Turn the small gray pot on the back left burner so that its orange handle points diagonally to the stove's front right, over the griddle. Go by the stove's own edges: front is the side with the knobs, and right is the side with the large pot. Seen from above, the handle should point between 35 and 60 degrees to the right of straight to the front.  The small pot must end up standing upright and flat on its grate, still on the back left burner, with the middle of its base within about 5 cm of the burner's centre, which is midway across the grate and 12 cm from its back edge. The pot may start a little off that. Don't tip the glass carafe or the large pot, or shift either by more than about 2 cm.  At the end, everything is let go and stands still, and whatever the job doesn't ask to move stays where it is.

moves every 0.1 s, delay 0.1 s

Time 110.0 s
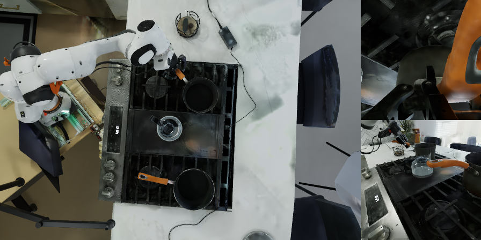C587 R506830316538584461573499569026e371746300

R502484499492500495490
R501474499492500494490
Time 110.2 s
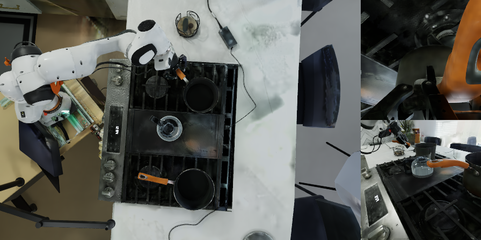C587 R506830316539584461572499569026e372746300

R500464498492501493490
R499466496494502493490
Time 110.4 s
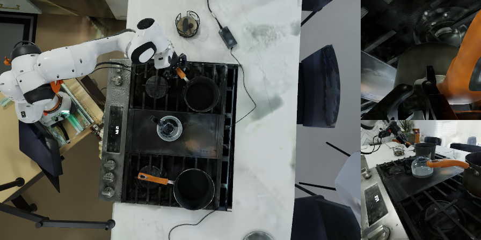C587 R507829317540582459571500571026e372746301

R499469493495502494490
R498474491495503494490
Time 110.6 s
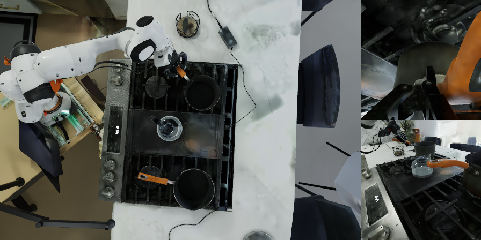C587 R507827318541581459570500571026e371746301

R497478491496503495490
R496479491496503495490
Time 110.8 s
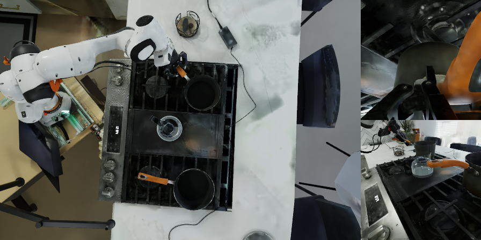C587 R507826318542581459570500571026e371746301

R496479492496503495490
R496482494497502496490
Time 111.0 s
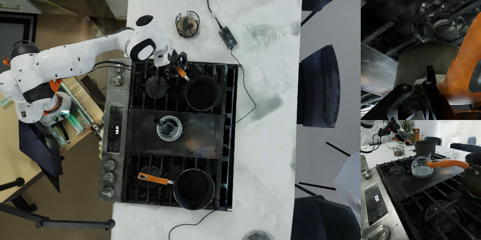C587 R507825317542580457571500570026e371746301

R496488496498502497490
R496495498
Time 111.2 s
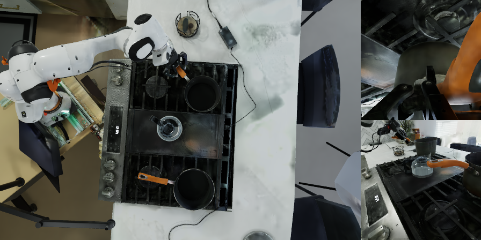C587 R507822316544578456572500570026e370745301

R496501499
R497505499
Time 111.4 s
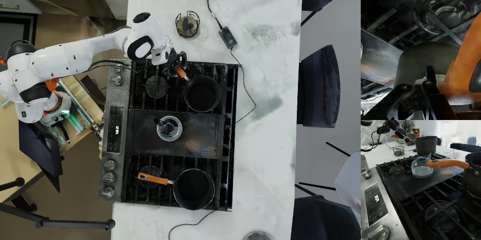C587 R507820316544577455572499569026e369745302

R498505499
R499503500
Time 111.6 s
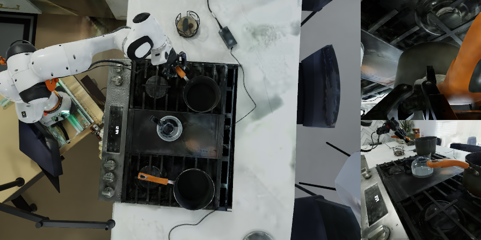C587 R506821316544577454573499569026e369745302

hold
R501499501
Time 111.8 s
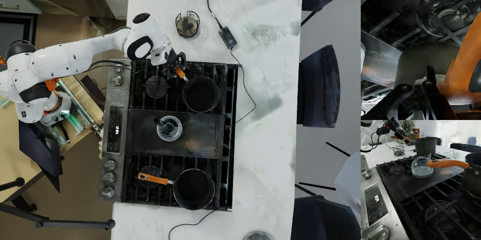C587 R506822315543578454573500569026e369745302

R501498501
R501499501
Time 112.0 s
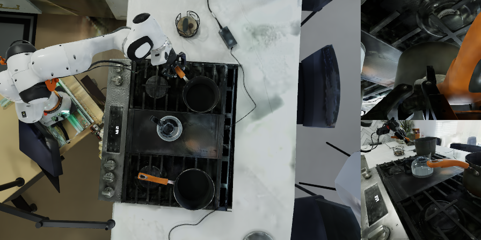C587 R506821315543578454573500569026e369745302

hold
hold
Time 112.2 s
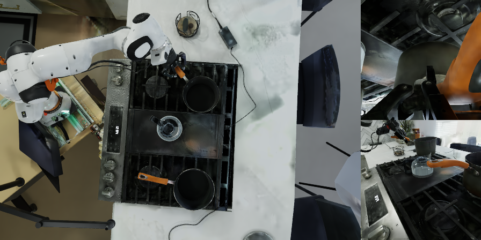C587 R506821315544577454573500569026e368745302

hold
hold
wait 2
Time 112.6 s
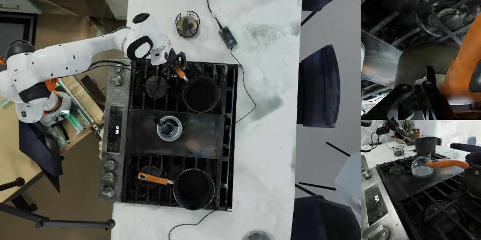C587 R506821316544577454573500569026e368745302

hold
hold
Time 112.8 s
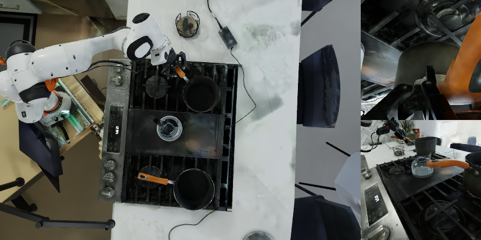C587 R506821316544577455572499569026e368745301

hold
R499500498500496501490
R496500496500492501490
R492500491501485502490
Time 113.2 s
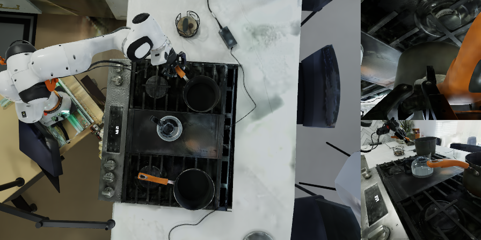C587 R506821316545578455572499570026e368744301

R487499487500479502490
R482498481500473502490
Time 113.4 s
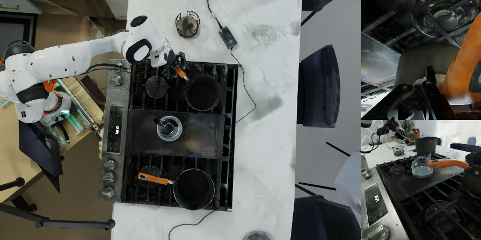C587 R507822315548578459566499575026e366743300

R478498478500469503490
R477498476500467503490
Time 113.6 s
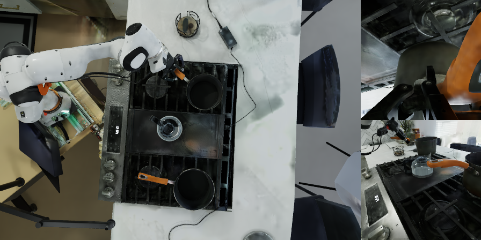C587 R506822313553578466555499584026e362741298

R479497475500466502490
R484497474500465501490
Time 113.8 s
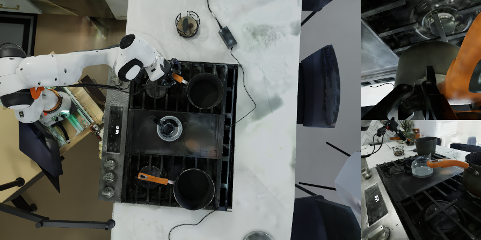C587 R503822309557578476540500592026e358739296

R488496479500469501490
R493495483500475499490
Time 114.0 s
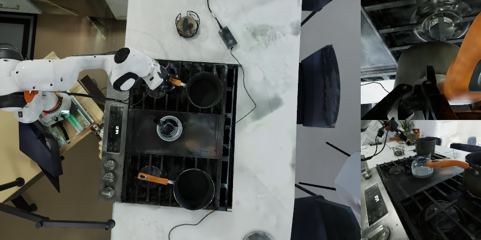C587 R501822305559579486523500597026e354738295

R498495486500477499490
R501494489500481498490
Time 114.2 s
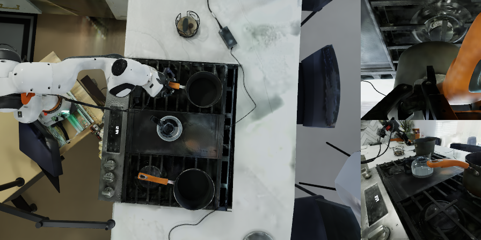C587 R500823302560580494511500599026e352737294

R503494488500481498490
R504494489501483498490
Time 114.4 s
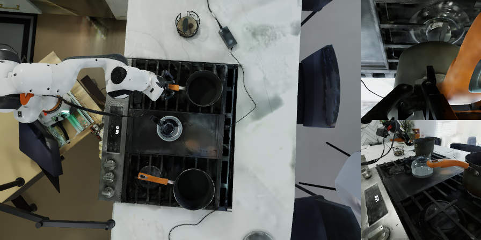C587 R500823300560580500501500600026e351737294

R507494486501480498490
R508494488501483498490
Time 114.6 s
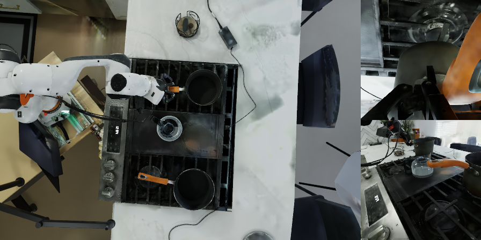C587 R500823298560580505491500600026e351737294

R512494486501477499490
R518493485501472499490
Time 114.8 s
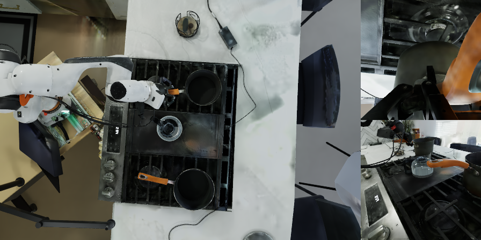C587 R499823295560579510483501598026e351737293

R525492484502467499490
R533495484503467499490
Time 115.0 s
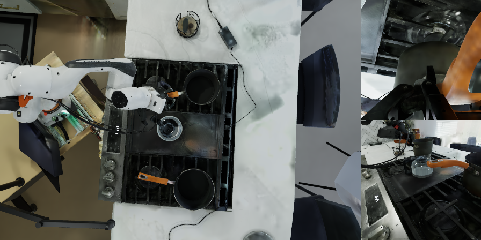C587 R499823292557580517469502595026e352737292

R538499486504468498490
R539504492504472498490
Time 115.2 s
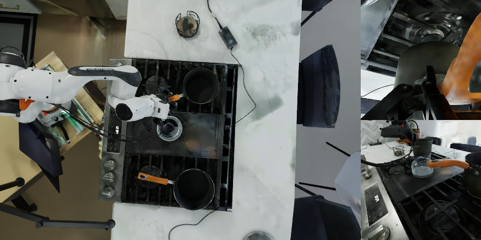C587 R500823288553581525454502589026e355738290

R538507497505476498490
R534509502505482499490
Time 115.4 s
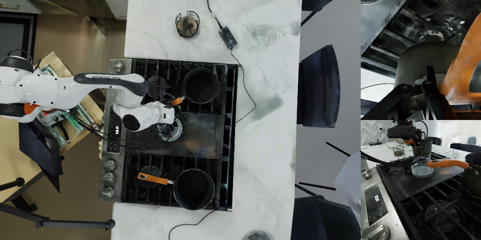C587 R503824285549581532443502582026e360740288

R530509505505486500490
R525507508504491500490
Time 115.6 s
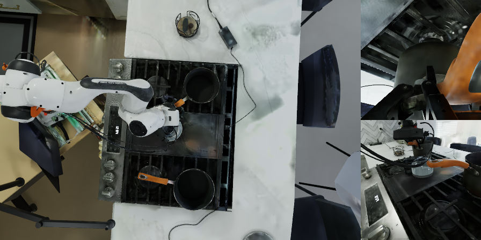C587 R506826284545582535436502577026e364742286

R520506508503494501490
R516504508503496501490
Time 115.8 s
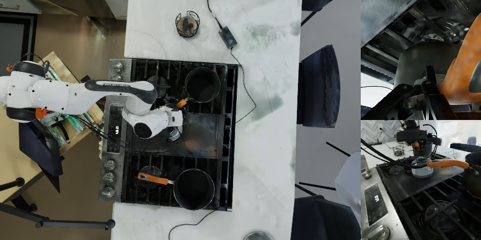C587 R508828284543582537433502575026e367744285

R513503508503497500490
R511503508504497500490
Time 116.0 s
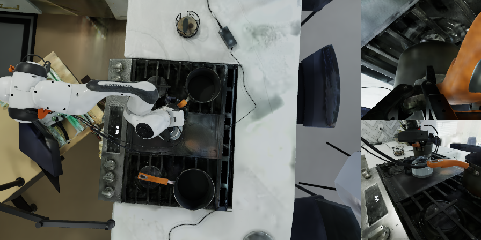C587 R508829284543582537433502574026e368744285

R510503508504497500490
R510503508504497500490
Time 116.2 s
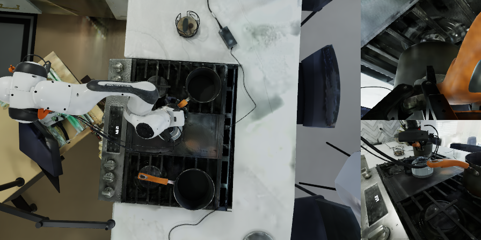C587 R509829284543582537433502574026e369744285

R510503508504497500490
R510503508504498501490
R510503508504498501490
R509503508504498500490
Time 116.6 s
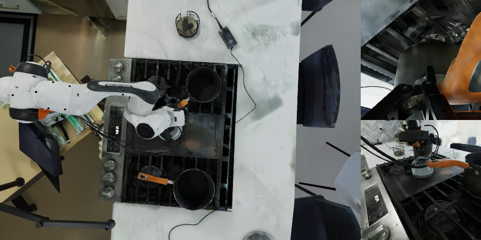C587 R509829284543582537432502573026e369745285

R508502506503499500490
R505502505
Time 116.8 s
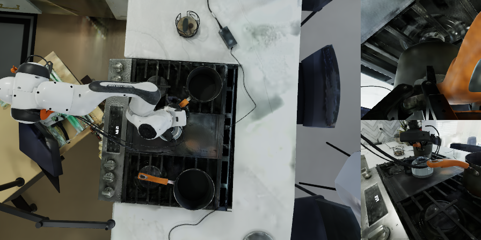C587 R510829285542582539431501573026e371745284

R502500504
R500500503
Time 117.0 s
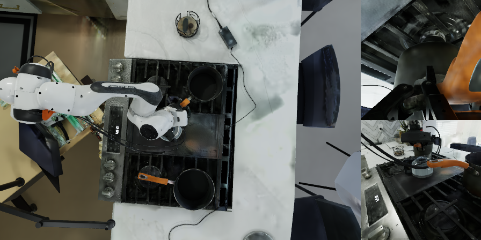C587 R511830285542582540431500572026e372746284

R498499502
R498499501
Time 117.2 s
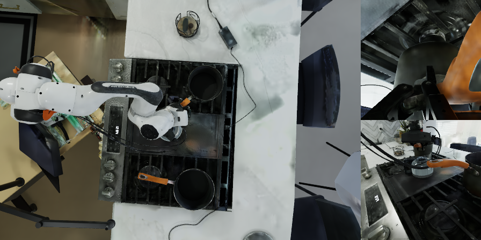C587 R512830286542581540431500572026e372746284

R498499500
R498499500
R498499500
R498499500
R498499500
R498499500
R498499500
R498499500500500500528
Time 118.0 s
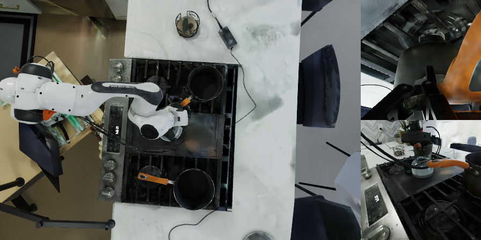C587 R512830286542581540431500572026e372746284

R498499500500500500528
R497498499500500500528
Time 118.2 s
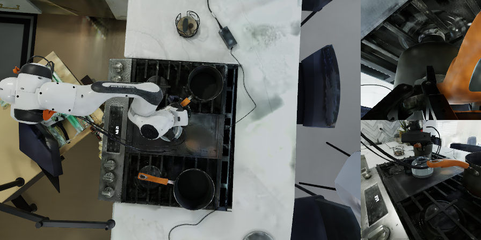C587 R512830286542581541431500572030e372746284

R497500498500500500521
R493494494500500501518
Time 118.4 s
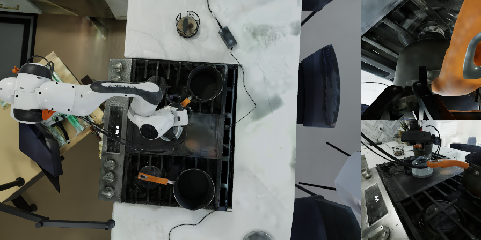C587 R512828286543581541431500572046e371746284

R488487490499500501510
R480468482499500501528
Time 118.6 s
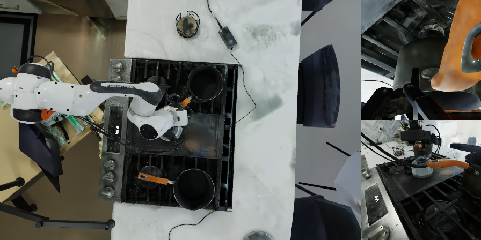C587 R512827286543580541431500573058e371746284

R473453475499500501524
R468446471499500502522
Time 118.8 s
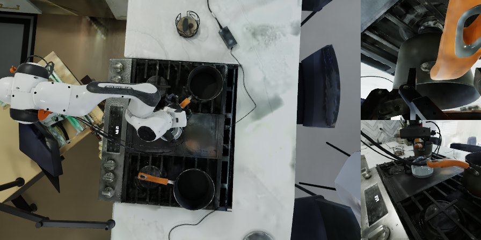C587 R510822284543580542431500572067e368744284

R467445469498500502513
R473460475497501503505
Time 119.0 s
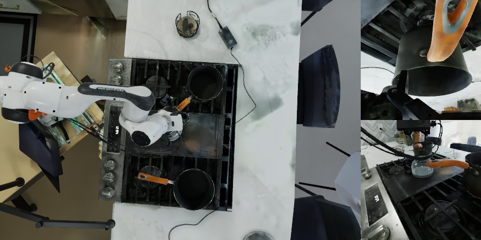C587 R506812281544579543430500572082e363742284

R480475480497501503500
R489493487497501504500
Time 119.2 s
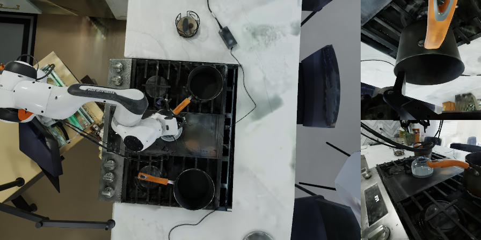C587 R502803278544579543430500572085e359740285

R494504490497501504500
R498510491497501504500
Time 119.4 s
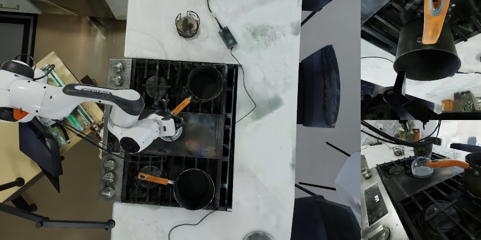C587 R500801277544579543430500572085e357739285

R499510491497501504500
R499510491497501504500
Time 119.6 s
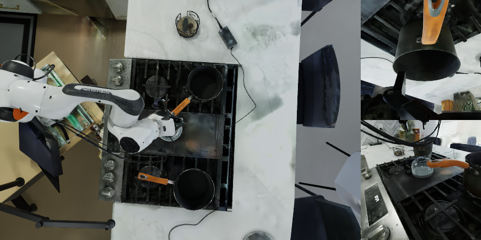C587 R500800277544579543430500572085e357739285

R499510491498501504500
R501508493498501503500
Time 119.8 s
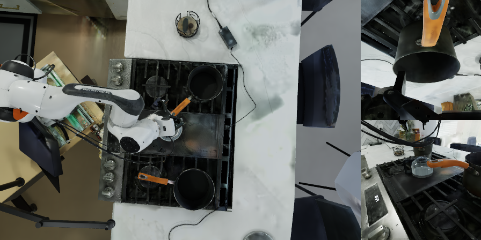C587 R499801276543580542430500572085e357739285

R502506495
R503503498
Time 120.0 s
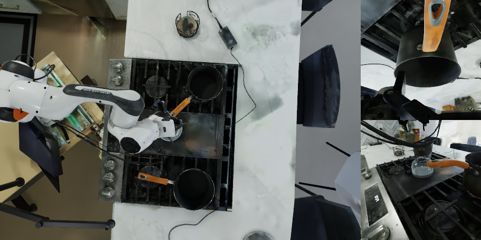C587 R499803275542581541431499572085e357739285

R503500500
R503499501
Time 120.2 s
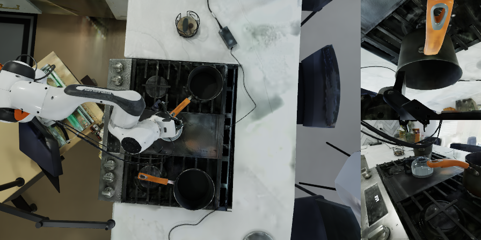C587 R499803274542582540431499572085e358739285

R502499501
hold
